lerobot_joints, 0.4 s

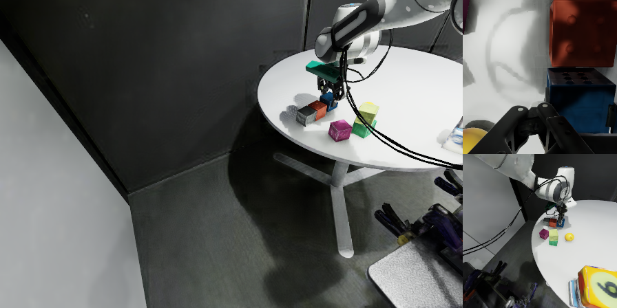R joints 0 70 -13 -64 18 132 68, 745 -115 43, 1 2 -100, 99 11 1, 49. Camera 134 551 614, 67 -23 -70, -43 -90 -11
{"j1.pos": -0.2, "j2.pos": 70.1, "j3.pos": -13.4, "j4.pos": -63.7, "j5.pos": 17.8, "j6.pos": 131.5, "j7.pos": 67.7, "grip.pos": 55}

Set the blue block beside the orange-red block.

{"j1.pos": 0.8, "j2.pos": 72.2, "j3.pos": -14.1, "j4.pos": -61.4, "j5.pos": 17.0, "j6.pos": 130.9, "j7.pos": 69.5, "grip.pos": 9}
